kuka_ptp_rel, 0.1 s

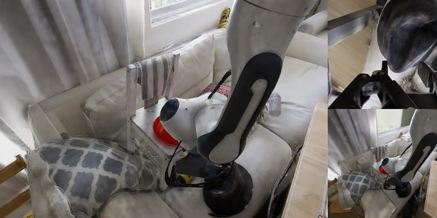R joints 27 43 0 -124 -11 137 113, 356 161 224, -38 -33 -86, 88 17 -45, 51. Camera 263 537 842, 49 -54 -68, -78 -63 -6

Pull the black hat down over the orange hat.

PTP_REL {A1 -1.25, A2 0.01, A3 0.28, A4 -0.22, A5 2.77, A6 0.19, A7 1.72}
GRIP(50.3)
